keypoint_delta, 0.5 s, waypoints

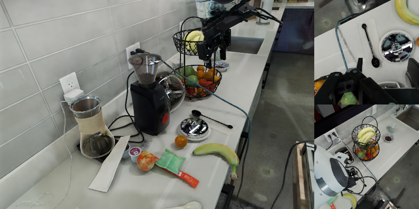R 197 277 685, 19 98 6, -80 19 -57, 70. Camera 613, -3 54 84, 100 6 0

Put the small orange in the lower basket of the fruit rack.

R417641453489515432445491540
